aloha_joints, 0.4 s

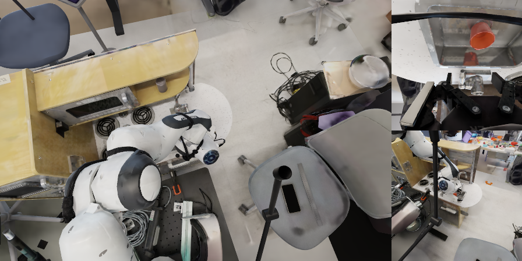R joints 2 63 -30 -106 133 135 -135, 587 -270 61, 65 6 -75, -9 100 1, 78. Camera 254 -196 1070, 28 -8 -96, -27 -96 0
[0.042, 1.096, -0.532, -1.855, 2.326, 2.363, -2.363, 0.89]

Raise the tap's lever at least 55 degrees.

[-0.006, 1.178, -0.512, -1.796, 2.452, 2.252, -2.473, 0.89]
